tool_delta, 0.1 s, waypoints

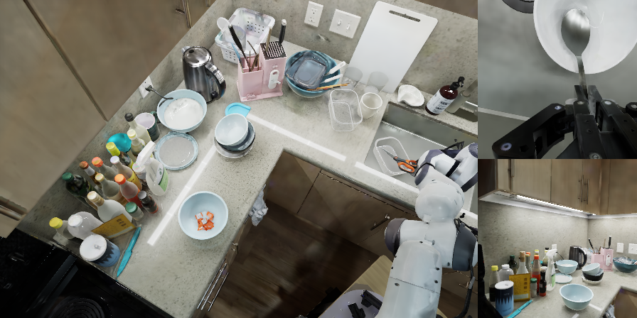R 891 1235 508, 21 98 2, 97 -20 -12, 10. Camera 1331, 0 89 46, 100 0 0

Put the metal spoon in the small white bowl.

R509505509499504501491
